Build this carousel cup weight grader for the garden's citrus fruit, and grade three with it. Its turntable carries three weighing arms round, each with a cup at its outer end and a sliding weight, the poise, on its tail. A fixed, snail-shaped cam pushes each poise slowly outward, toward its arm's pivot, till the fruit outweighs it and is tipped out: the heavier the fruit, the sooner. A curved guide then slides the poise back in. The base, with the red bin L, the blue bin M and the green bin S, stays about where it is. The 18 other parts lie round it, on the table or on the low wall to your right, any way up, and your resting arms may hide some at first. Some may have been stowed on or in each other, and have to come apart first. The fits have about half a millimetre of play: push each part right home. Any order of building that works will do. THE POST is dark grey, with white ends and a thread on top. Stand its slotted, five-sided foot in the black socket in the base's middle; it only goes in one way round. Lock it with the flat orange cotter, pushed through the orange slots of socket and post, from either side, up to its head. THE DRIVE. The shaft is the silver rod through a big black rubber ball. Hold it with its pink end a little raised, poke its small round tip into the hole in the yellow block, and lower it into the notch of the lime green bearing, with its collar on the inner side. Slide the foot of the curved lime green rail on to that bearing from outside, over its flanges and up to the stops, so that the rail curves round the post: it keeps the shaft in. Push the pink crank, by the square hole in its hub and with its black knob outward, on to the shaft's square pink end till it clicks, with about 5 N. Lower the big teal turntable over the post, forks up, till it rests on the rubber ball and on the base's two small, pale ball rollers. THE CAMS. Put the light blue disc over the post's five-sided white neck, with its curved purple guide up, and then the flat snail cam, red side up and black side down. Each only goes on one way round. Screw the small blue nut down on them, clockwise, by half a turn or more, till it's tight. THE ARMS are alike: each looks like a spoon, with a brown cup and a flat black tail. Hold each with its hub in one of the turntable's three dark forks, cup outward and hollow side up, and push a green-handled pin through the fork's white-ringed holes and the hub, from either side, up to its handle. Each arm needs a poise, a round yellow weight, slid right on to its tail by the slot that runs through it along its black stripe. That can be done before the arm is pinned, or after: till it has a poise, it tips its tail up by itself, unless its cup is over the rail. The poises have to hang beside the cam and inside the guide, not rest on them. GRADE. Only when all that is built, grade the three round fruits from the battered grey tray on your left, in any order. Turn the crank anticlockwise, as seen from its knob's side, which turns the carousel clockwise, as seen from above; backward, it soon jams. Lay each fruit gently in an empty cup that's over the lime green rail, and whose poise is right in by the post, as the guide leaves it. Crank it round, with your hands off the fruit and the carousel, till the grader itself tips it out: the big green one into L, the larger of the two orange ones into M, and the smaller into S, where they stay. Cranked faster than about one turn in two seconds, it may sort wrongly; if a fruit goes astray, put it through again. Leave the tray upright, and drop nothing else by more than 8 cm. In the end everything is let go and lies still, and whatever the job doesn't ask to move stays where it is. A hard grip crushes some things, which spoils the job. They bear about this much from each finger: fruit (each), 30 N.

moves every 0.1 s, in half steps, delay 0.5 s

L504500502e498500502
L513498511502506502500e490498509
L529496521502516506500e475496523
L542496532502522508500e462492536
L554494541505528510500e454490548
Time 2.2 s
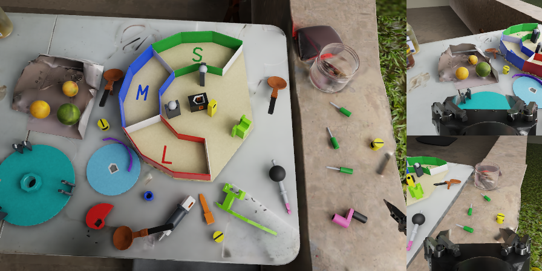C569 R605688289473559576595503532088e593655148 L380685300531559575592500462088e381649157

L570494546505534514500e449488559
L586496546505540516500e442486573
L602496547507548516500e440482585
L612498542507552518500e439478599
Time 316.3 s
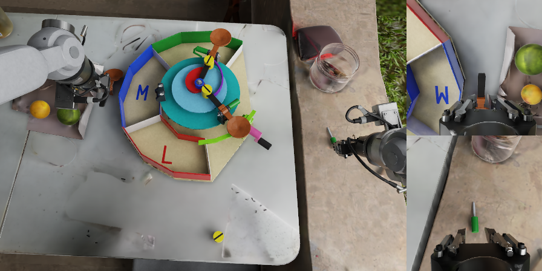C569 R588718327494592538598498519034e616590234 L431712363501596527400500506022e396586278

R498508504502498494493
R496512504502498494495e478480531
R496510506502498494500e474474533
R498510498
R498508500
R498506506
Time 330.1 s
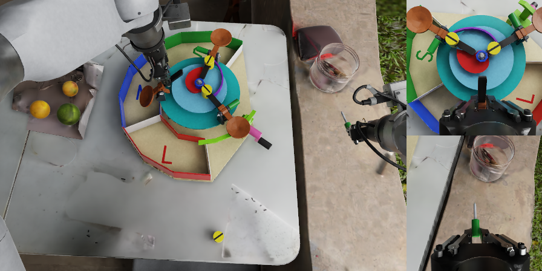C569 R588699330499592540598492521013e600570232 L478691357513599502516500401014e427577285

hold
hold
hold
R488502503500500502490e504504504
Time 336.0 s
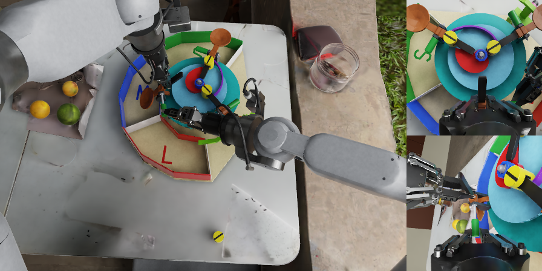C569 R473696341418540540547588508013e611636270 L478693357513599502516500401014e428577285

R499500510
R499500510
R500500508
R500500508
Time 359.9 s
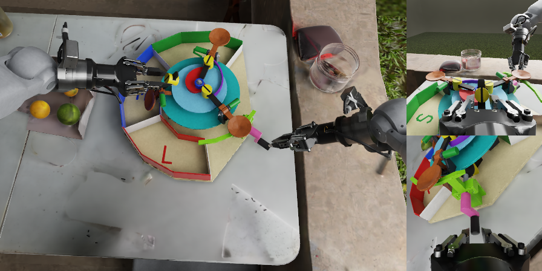C569 R543717327426567508552550570021e623622247 L480685357592536514515500401026e383603279

L494508500
L494504500
Le492508498
Le492508498
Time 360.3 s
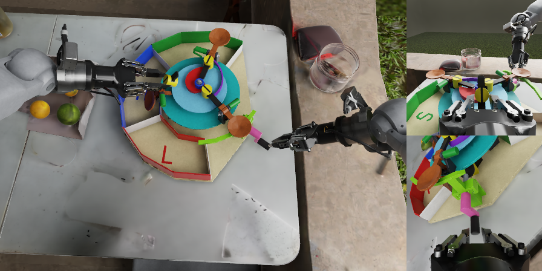C569 R543717327426567508552550570021e623622247 L479686357592536514515500401026e383604279

hold
hold
hold
L506502502499500516490
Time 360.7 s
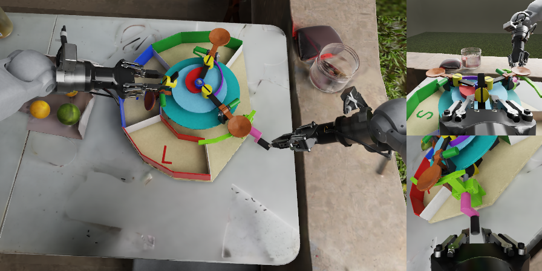C569 R543717327426567508552550570021e623622247 L478687356592536514515500401026e383604279

L508508502496500532490
L516502499496502536490
L512506499496500538490
L510510499496500538490
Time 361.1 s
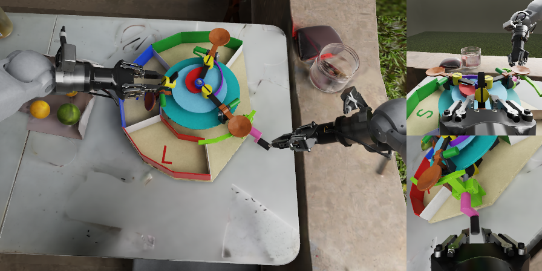C569 R543717327426567508552550570021e623622247 L478688356592536514515500401026e383604279

L508508498496502538490
L506512498494502540490
L506512500494500540490
L504506500497500524490
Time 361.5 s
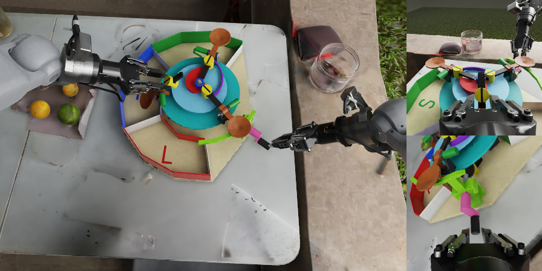C569 R543717327426567508552550570021e623622247 L479689357584552514516500401026e387597279

L502506500497502520490
L498512502495500526490
L504506502497500524490
L504506500497500524490
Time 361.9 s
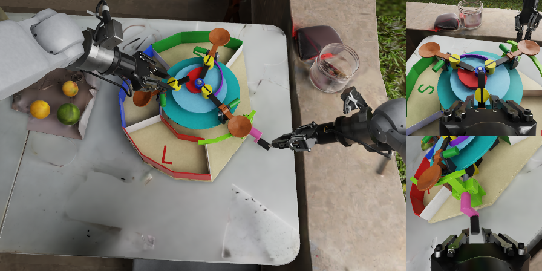C569 R543717327426567508552550570021e623622247 L481692357563577511516500401026e401585280

L502510500495500526490
L502508502497502524490
L502504502499500514490e514502507
Le492506504
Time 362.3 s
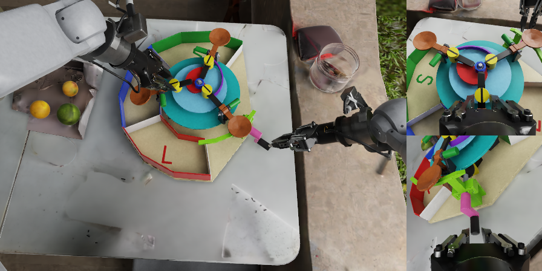C569 R543717327426567508552550570021e623622247 L482693357549587508516500401026e412579282

hold
hold
hold
hold
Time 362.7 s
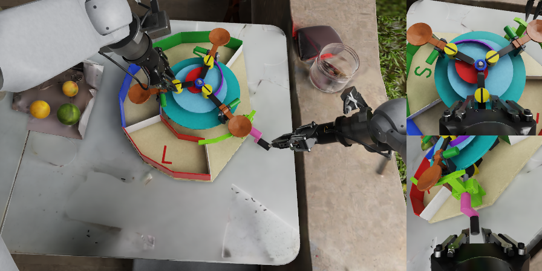C569 R543717327426567508552550570021e623622247 L482695357534594506516500401026e422577284

hold
hold
L500500500500500500514
L500500500500500500508
L500500500500500500506
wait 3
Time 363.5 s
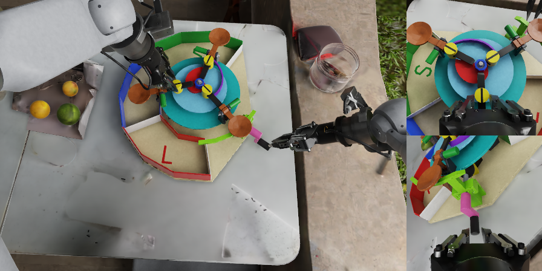C569 R543717327426567508552550570021e623622247 L482695357533594506516500401026e421577284

L492476498
L484450497
L488424501
L494414504e488474469
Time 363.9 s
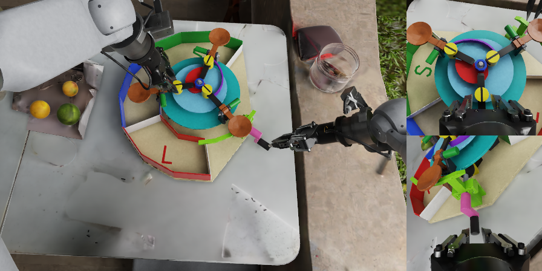C569 R543717327426567508552550570021e623622247 L482695357533594506516500401034e421577283

L498410506e489476471
L504408506
L502444506
L500478506
hold
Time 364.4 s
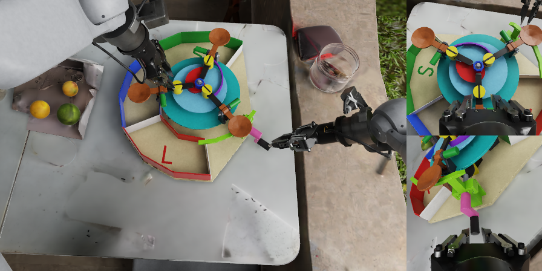C569 R543717327426567508552550570021e623622247 L480685356533594505516500401034e419574280

hold
L463518522500490500500e484512507
L362568571500466498500e439544521
L226642602496436500500e390586530
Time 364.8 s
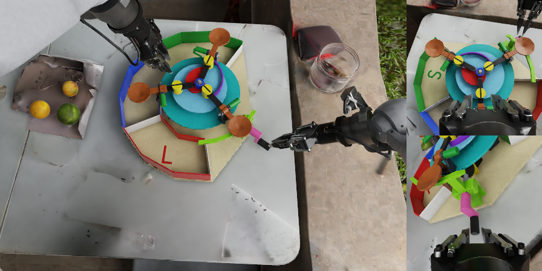C569 R543717327426567508552550570021e623622247 L480671357534594506516501401034e418570276

L293612562494454502500e423564520
L264638524492452508500e421570510
L227656504493444512500e410582501
L281630481490458509500e432562499
L385576472492480506500e466534498
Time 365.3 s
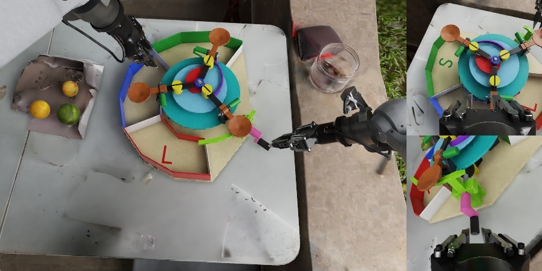C569 R543717327426567508552550570021e623622247 L463679367533593512532501405034e411575277

L460518500502492502500e488512497
L472514495
hold
hold
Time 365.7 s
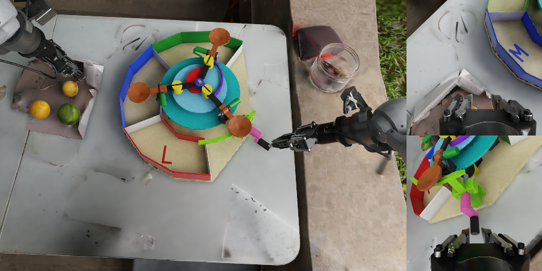C569 R543717327426567508552550570021e623622247 L411708372522596518564500423034e394590280

hold
L504510502500500500526
L506524504500500500526
L508532502498500500517
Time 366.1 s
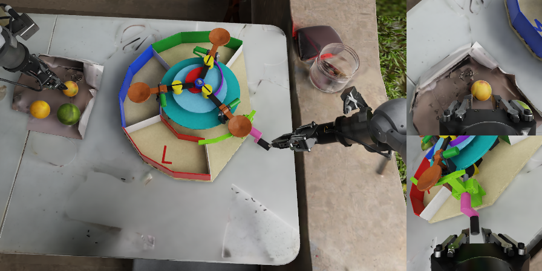C569 R543717327426567508552550570021e623622247 L402715370519597518569500427034e390594279

L506528502
L506522506
L504512504e515500511
L504510502e515496511
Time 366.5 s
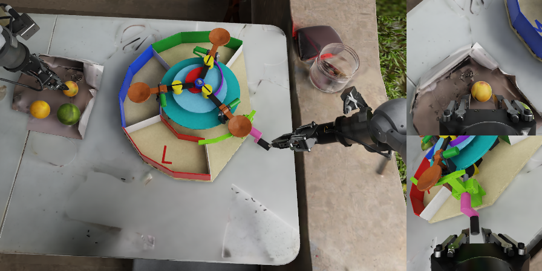C569 R543717327426567508552550570021e623622247 L402715371519596518569500427048e390594280

L496512502
L496514502
L498514500
L502512500
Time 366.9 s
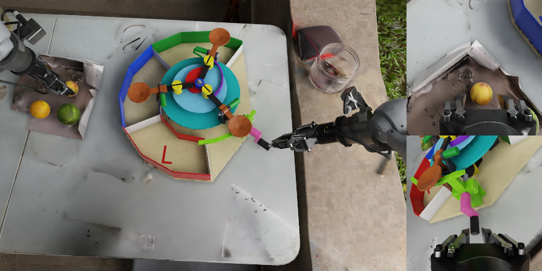C569 R543717327426567508552550570021e623622247 L403720371520596517569499427058e391597282

L502510502
L504508502
L502504502
hold
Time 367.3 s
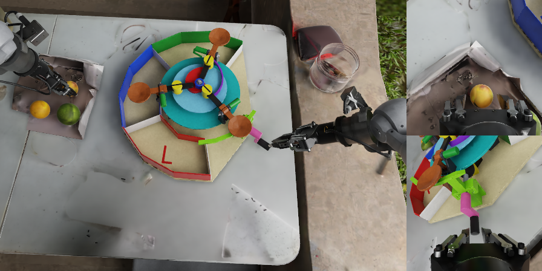C569 R543717327426567508552550570021e623622247 L403722372519597517569499427058e393597284

hold
hold
L502500500500502500494
L502500500500500500494
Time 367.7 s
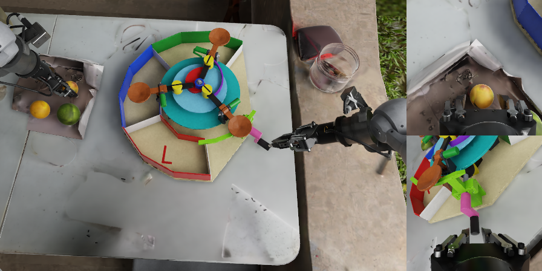C569 R543717327426567508552550570021e623622247 L404724372519597517569499427058e393598285

L500500500500500500488
L500500500500500500488
L500502500500500500488
L500502500500500500489
L500500500500500500492
L500500500500500500494
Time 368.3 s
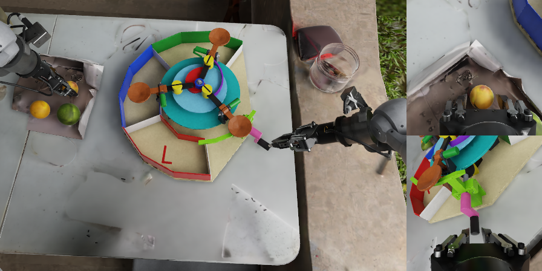C569 R543717327426567508552550570021e623622247 L404724372519597517569500427052e393598285

L500500500500500500495
hold
hold
L500500500500500500506
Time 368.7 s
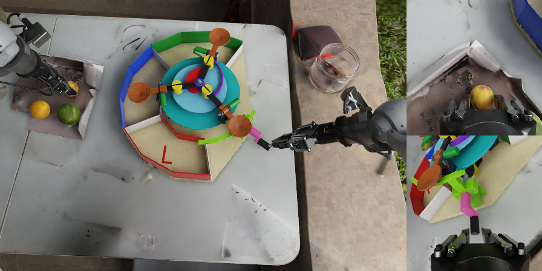C569 R543717327426567508552550570021e623622247 L404724372519597517568499427040e393598285

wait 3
L500470500
L500440500
L498420506
L496422504
L496424500
L496424502e523456483
L498454502e520470493
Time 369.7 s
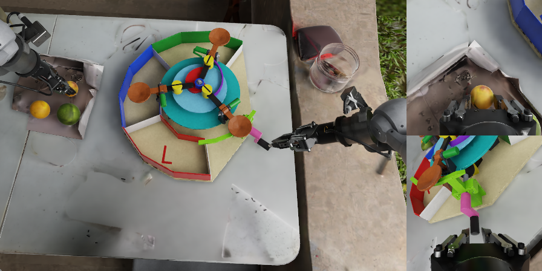C569 R543717327426567508552550570021e623622247 L404721371520597517568499427039e393597284

L494484504
L494500498
L496500498
L496500498
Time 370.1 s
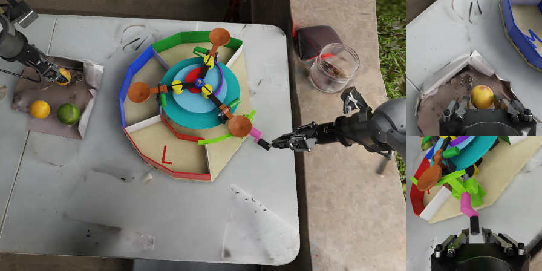C569 R543717327426567508552550570021e623622247 L404706372520596517568499427039e394590280

hold
hold
hold
hold
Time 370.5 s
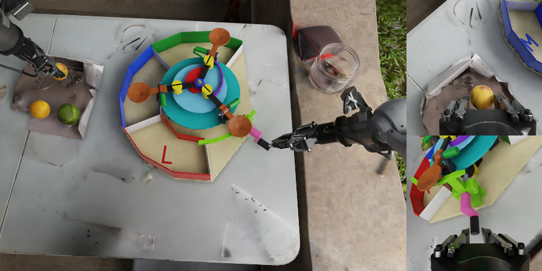C569 R543717327426567508552550570021e623622247 L404702372519597517568499427039e396586279

hold
L524500509504506498500e502500502
L589494531514520493500e506502506
L682482549527540483500e513502511
L770462552539556474500e521502517
L829434533546562466500e523504519
L710454505525538477500e515504513
L719434479527538471500e515502513
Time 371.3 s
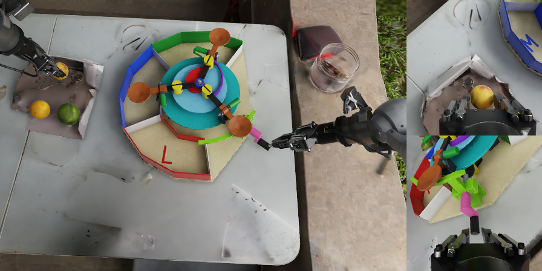C569 R543717327426567508552550570021e623622247 L407701374521596520566501425039e397586279

L774392466540544460500e517506515
L711420455523534471500e515502513
L673418443519530473500e513504511
L665404440522528467500e511506511
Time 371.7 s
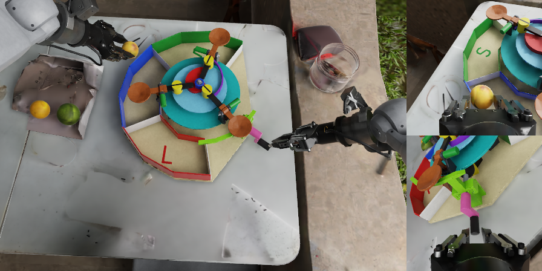C569 R543717327426567508552550570021e623622247 L458692383546582533537515409039e400587282

L646416433515524473500e512502509
L558468469506510490500e506502504
L512498493
L504502498
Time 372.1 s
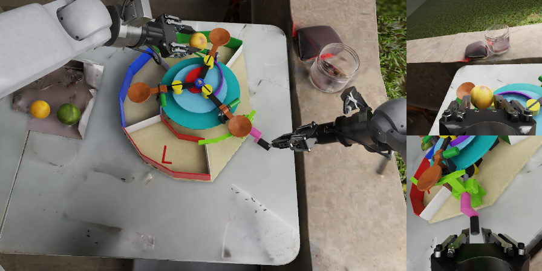C569 R543717327426567508552550570021e623622247 L498676378569565534520527406039e403587284

hold
hold
hold
hold
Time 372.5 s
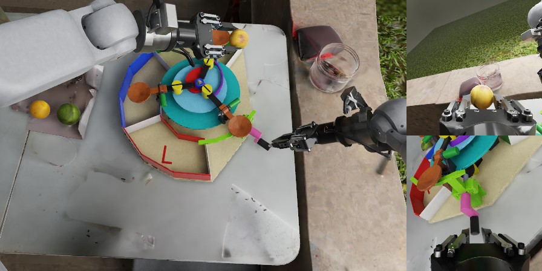C569 R543717327426567508552550570021e623622247 L521662369582549530513535407039e404587285

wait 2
L506568426478510499500e481532511
L515670276436528493500e445590523
L508644310446524495500e455576520
L506594336458520494500e463562510
L506526420482510495500e478530501
L498522456490504499500
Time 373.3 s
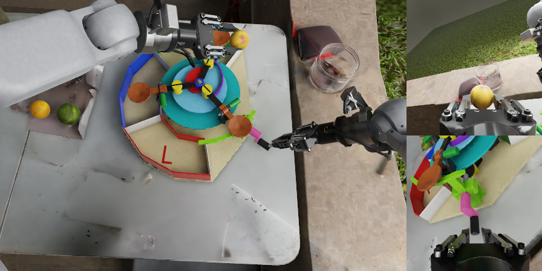C569 R543717327426567508552550570021e623622247 L521664367583549528511534407039e403589285

hold
hold
hold
hold
